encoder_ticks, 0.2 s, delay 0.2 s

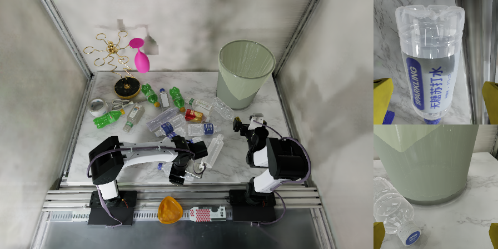R joints -2 90 9 67 -2 3, 358 -321 102, 97 -2 -23, -3 -100 -6, 93. L joints -69 102 72 -61 -1 36, 109 11 68, 0 2 -100, -96 27 1, 86. Camera -166 -6 965, 50 -1 -87, -1 -100 1
2025,3069,2155,2811,2020,2081,93,1264,3214,2869,1357,2038,2454,86

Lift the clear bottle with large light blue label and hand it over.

2025,3069,2155,2811,2020,2081,93,1260,3242,2822,1459,2034,2453,86
